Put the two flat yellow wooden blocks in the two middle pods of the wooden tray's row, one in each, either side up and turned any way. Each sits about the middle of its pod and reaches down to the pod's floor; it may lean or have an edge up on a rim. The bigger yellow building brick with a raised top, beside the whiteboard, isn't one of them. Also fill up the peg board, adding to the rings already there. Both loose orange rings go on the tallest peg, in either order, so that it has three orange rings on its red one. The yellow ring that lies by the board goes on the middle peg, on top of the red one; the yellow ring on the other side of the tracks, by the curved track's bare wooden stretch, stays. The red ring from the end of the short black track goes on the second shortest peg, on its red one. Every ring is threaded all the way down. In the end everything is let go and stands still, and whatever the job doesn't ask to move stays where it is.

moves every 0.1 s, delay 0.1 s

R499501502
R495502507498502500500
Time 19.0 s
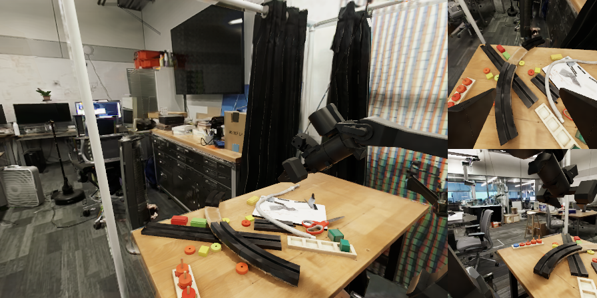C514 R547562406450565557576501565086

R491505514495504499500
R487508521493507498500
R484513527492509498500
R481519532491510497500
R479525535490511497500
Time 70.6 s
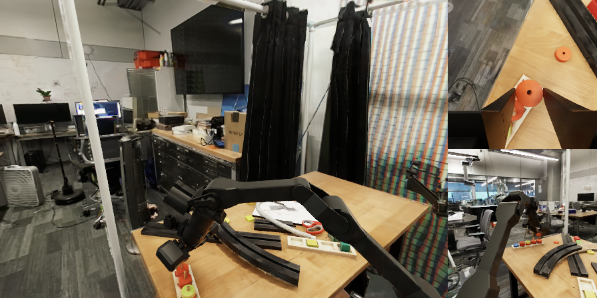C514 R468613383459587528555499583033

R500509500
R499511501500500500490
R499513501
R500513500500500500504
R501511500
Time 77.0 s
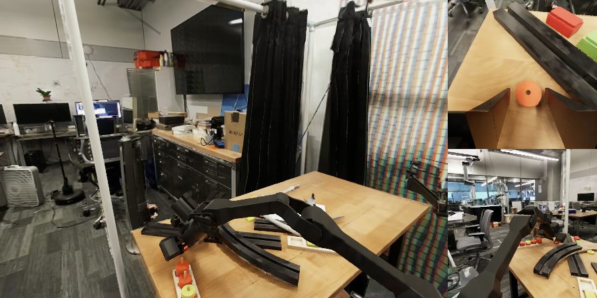C514 R462628414456574550574499567047

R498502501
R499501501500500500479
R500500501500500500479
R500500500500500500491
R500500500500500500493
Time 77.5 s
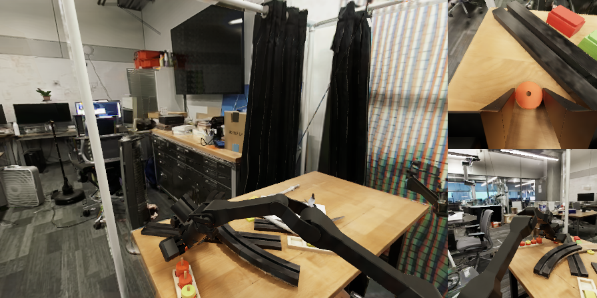C514 R462629414456574550574499567034

R500500500500500500493
R500500500500500500493
R501497500
R502494499
R503491496
R504489496
R504489496
R504489496
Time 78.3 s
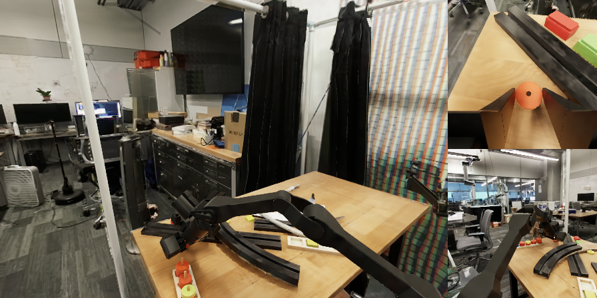C514 R463625413456574550574499567034

R505488497
R505489497
R503493498
R501498500
hold
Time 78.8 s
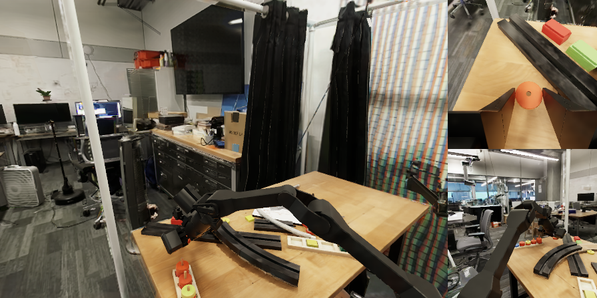C514 R465620412456574550574499568034

hold
hold
hold
R501496492
R503486469499499500490
R508476443
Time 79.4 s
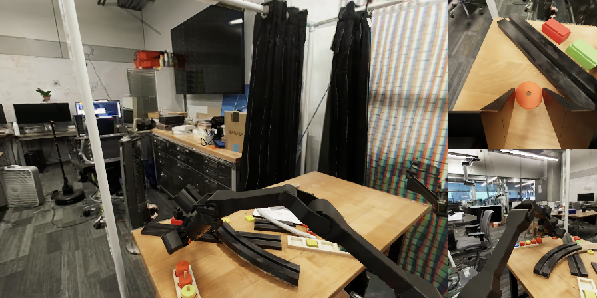C514 R466618408456575550574499568033

R515468428499497500490
R523470427499497500504
R526476439
R520486462
R509495485500499500490
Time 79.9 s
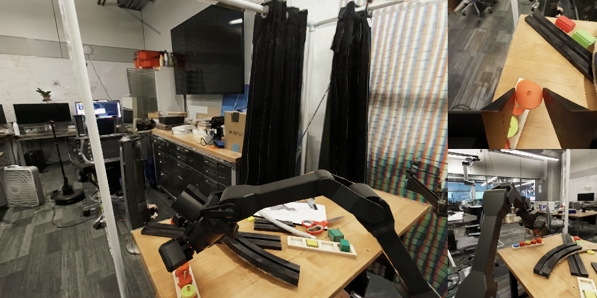C514 R474604377454575548571500570033

R502500499
hold
R500499500500500500504
hold
hold
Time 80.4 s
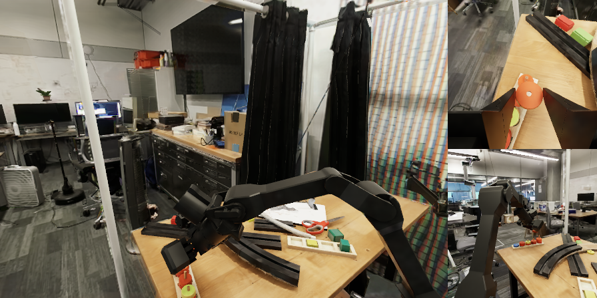C514 R475604377454575548571499571033

hold
R500501500500500500490
R497503503
R494507505500501500504
R492507507
R492506507
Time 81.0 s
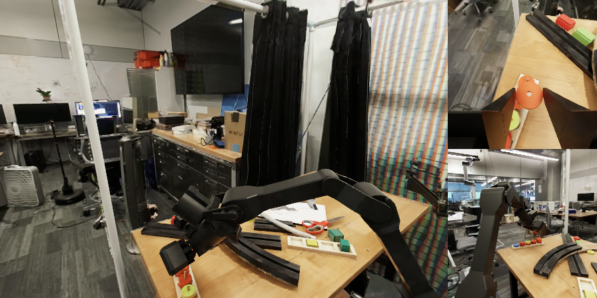C514 R473606378454575548571499570033

R492506507500499500490
R493507508
R492507508
R492507508501500500504
R494506506
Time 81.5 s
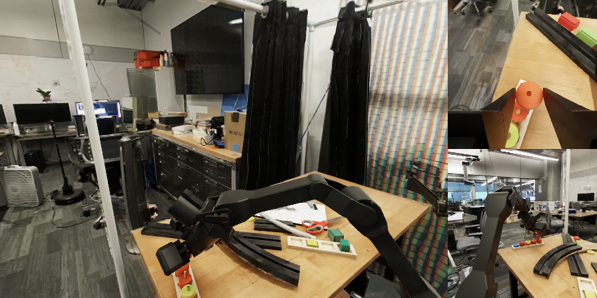C514 R470610382454575548571499570033

R495504504
R496502504
R497501503500500501490
R499502502
R499502500500500500504
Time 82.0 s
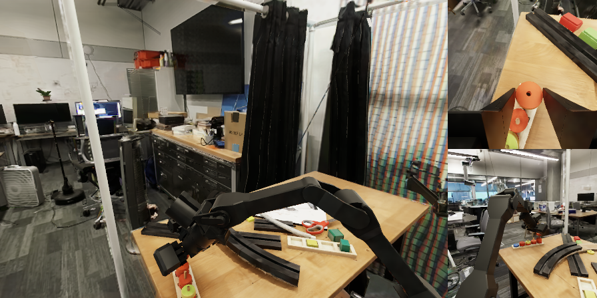C514 R468611384453574548571499570033

R499503499
R499504499
R500505500500500500490
R500506500
R500509500
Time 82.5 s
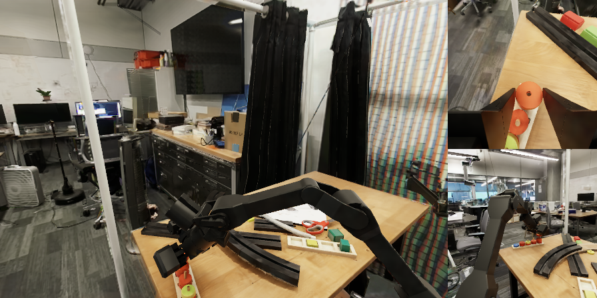C514 R468613384453575548571499570033

R500511500500500500504
R500508500
R500505500
R500505500
R500504500500500500490
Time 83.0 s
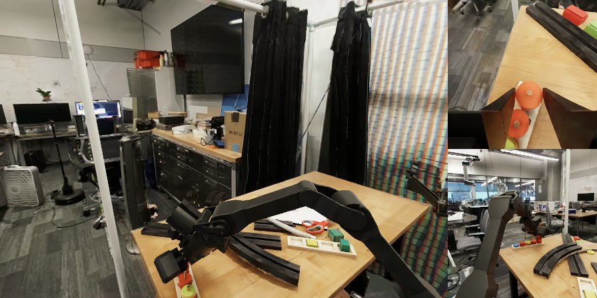C514 R468617384453574548571499570033

R500503500
R500502500500500500515
R500501500500500500515
R500501500500500499511
hold
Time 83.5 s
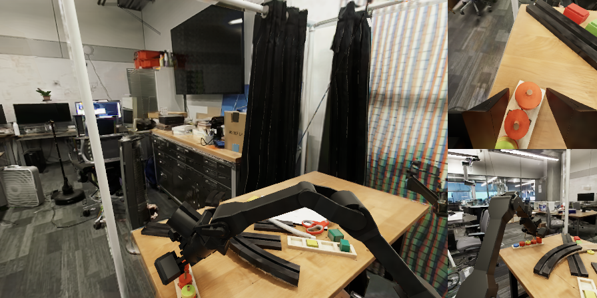C514 R468618384453574548571499570048

hold
hold
hold
R501497500
R500493500
R500490500
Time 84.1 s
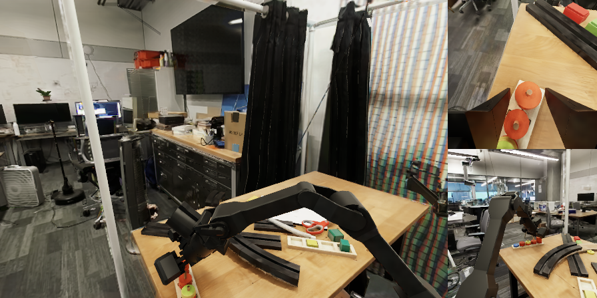C514 R468617384454575548571499570047

R500488500
R500488500
R500488500
R500488500
R500487500
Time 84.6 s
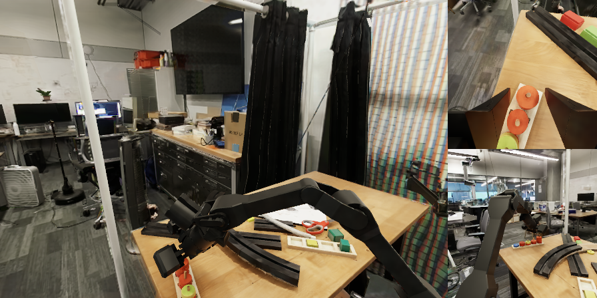C514 R468612384454575548571499570047

R500492500
R500496500
hold
hold
R503501507499501500500
R511503527499503498500
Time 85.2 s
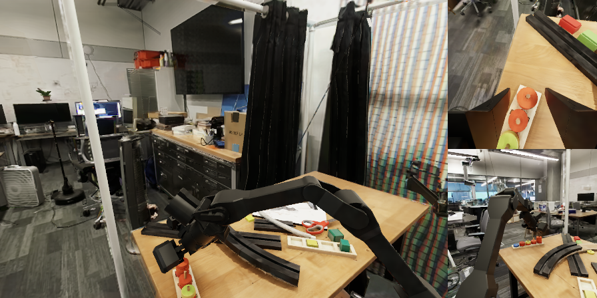C514 R468609384454575548571499570047

R523506554498506495500
R536508575496508492500
R550509588494509492500
R563510593492510492500
R573510590492510493500
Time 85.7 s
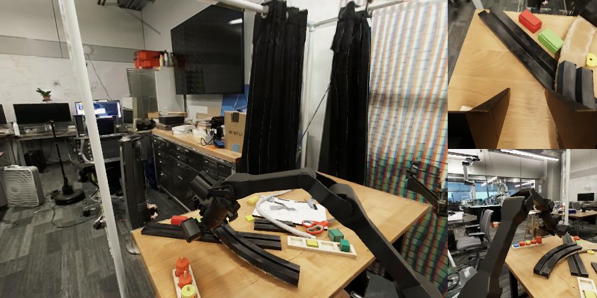C514 R488613421469583546580496560047

R580509581491510494500
R579507570491510496500
R572506554492509497500
R557504538494506499500
R534503521496503500500
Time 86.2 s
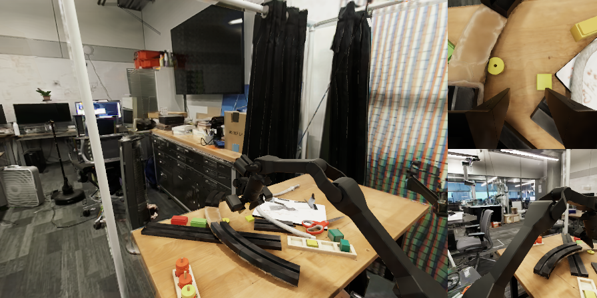C514 R525617453482591538589498546047

R513501508
hold
hold
hold
hold
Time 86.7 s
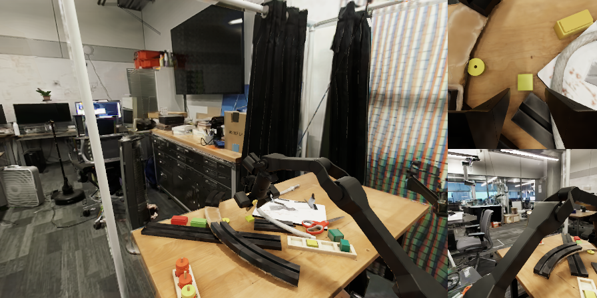C514 R528617455482591536589499546047

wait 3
R499505502500500500494
R498509503500500500494
R497511504
R497511504
R496510504
R496510504
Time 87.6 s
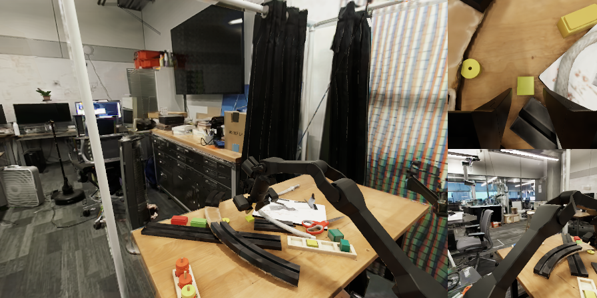C514 R527622457482592536589499546042

R497511503
R498511503
R498510502
R499510500
R500508500
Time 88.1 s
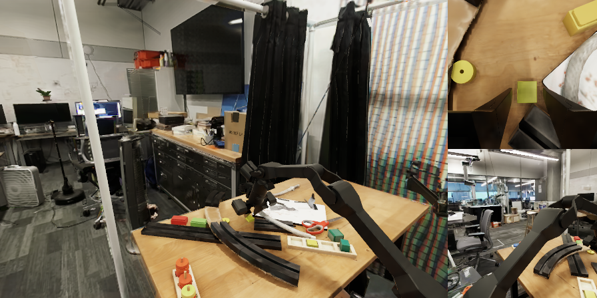C514 R526627458482592536589499546042

R501505500
R500503500
R500502500
R500501500500500499476
R500501500500499499476
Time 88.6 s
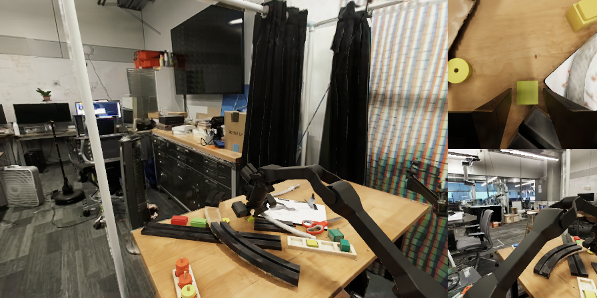C514 R526628458482592536589499546027

R500500500500500500491
hold
hold
hold
R500497500500500500506
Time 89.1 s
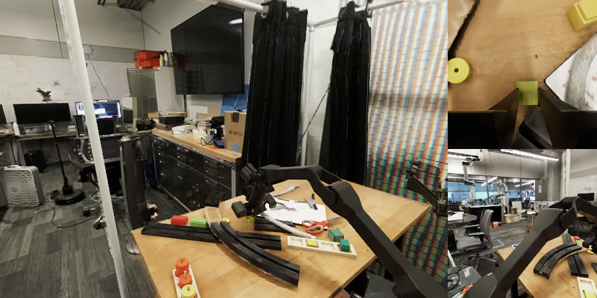C514 R526628458482592536589499546022

R500494500
R500490500
R500489500
R501488499
R501488499
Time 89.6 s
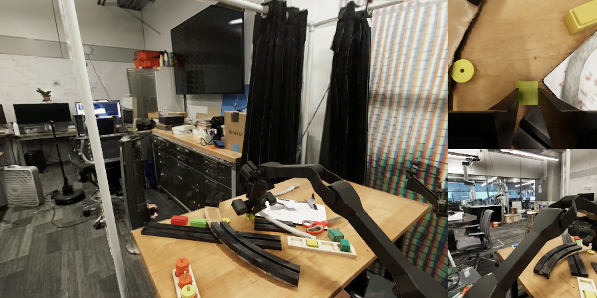C514 R526625458482592536589499546022

R501489498
R502489497
R502488496
R503489496
R502494497
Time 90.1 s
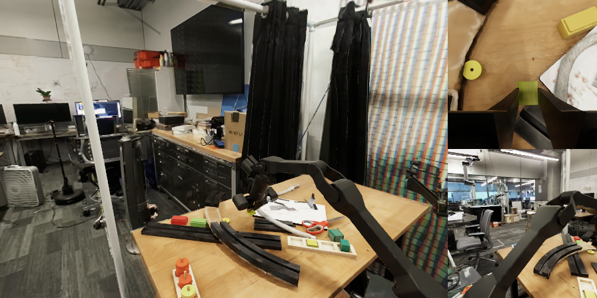C514 R527619456482592536589499546022

R500498499
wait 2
R502499501500499500500
R509499500500497499500
R516499498499495498500
R526499496498492497500
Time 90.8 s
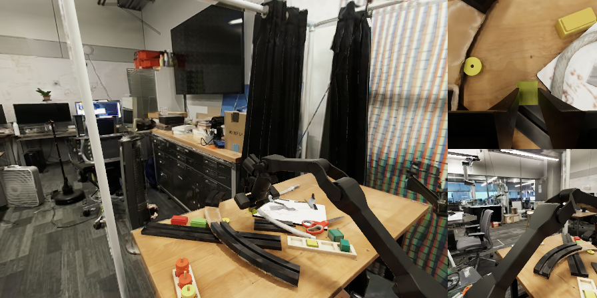C514 R530618456482592535587498549022

R533498494498490496500
R538499490498488496500
R543499487498486496500
R545500483497484497500
R548500478497483498500
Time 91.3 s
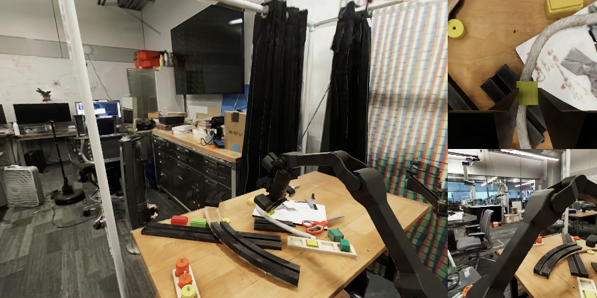C514 R550617450480594526574497567022

R547502473497483499500
R545502469498482499500
R544504466499482500500
R539504463500483501500
R535506462500484502500
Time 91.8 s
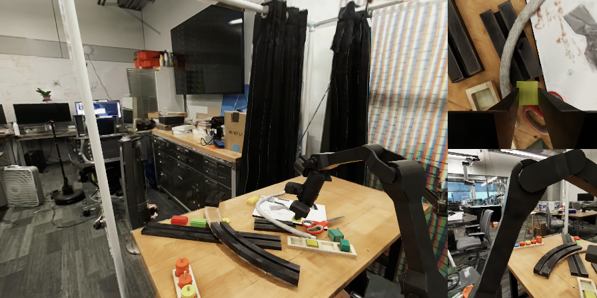C514 R573617435473595516551500586022

R531507461501485503500
R526506463502486503500
R520506466502487503500
R515506470502489503500
R512506476502492503500
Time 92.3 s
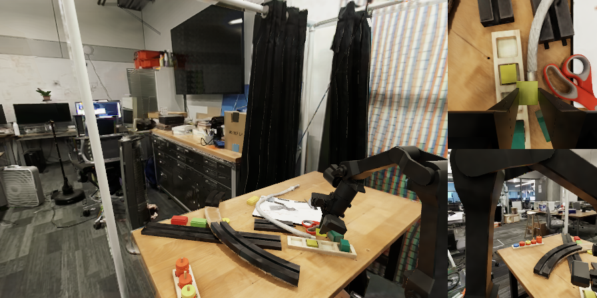C514 R585619417464592511530500596022

R508504482502494502500
R504503489501497501500
R501501496
hold
hold
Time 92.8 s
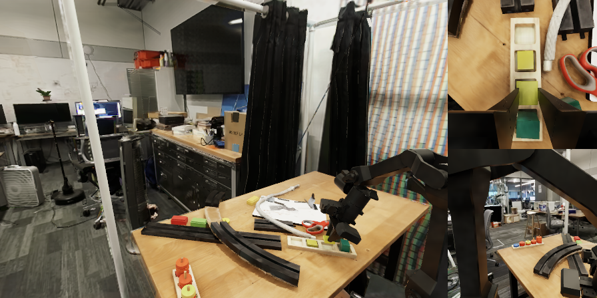C514 R587620412461592510525499597022

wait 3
R500504500
R500510501500499500500
R500512500
R500510500
R500507499
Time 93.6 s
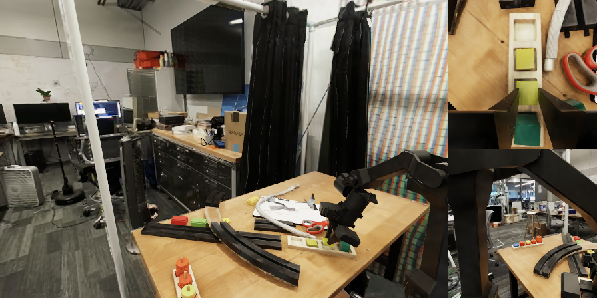C514 R587624412461591510524499597022

R500505500
R500504500
R500503500
R500502499500500500519
R500502499500500500519
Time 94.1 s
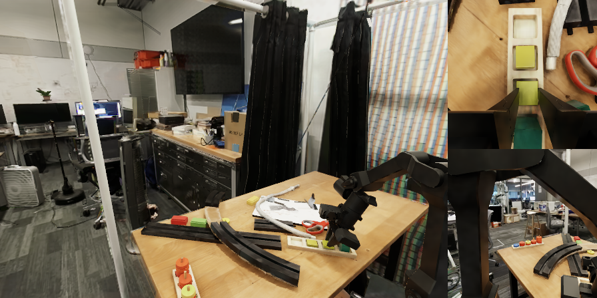C514 R587626412461591510524499597030

R500501500500500500511
hold
hold
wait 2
R500497499
R500493500
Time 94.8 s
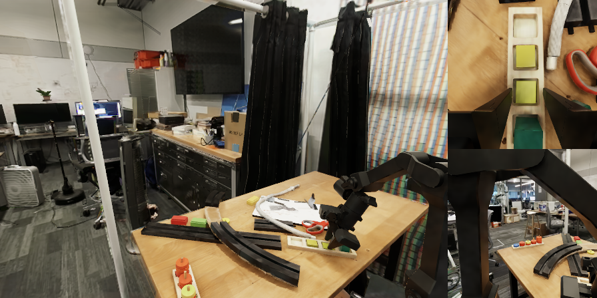C514 R587626412461591510524499597042

R500489500
R500488500
R500488500500500500528
R500488500500500500528
R500488500500500500515
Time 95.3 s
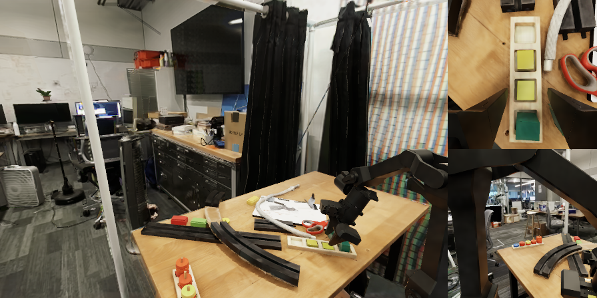C514 R587620412461592510524500597073

R500488500
R500488500
R500488500
R500492500
R500497500
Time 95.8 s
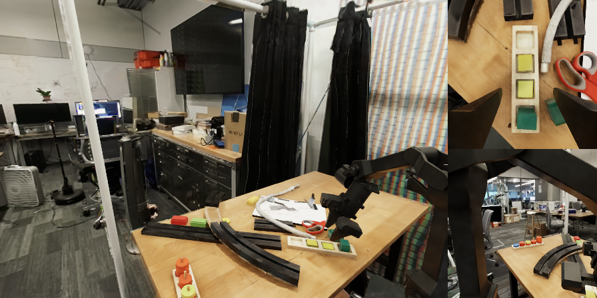C514 R587615412461591510524499597070

hold
hold
hold
hold
hold
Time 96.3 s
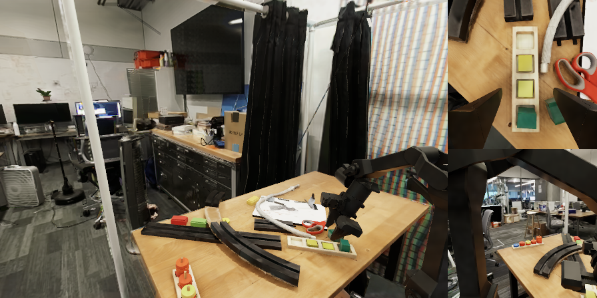C514 R587615412461591510524499597070

hold
hold
hold
hold
hold
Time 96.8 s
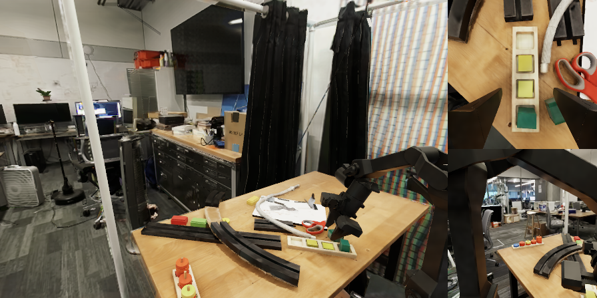C514 R587615412461591510524499597070

hold
hold
hold
hold
hold
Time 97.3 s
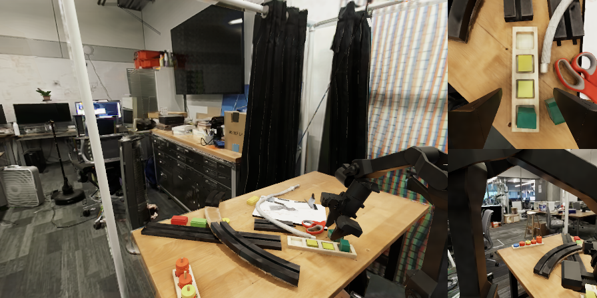C514 R587615412461591510524499597070

done
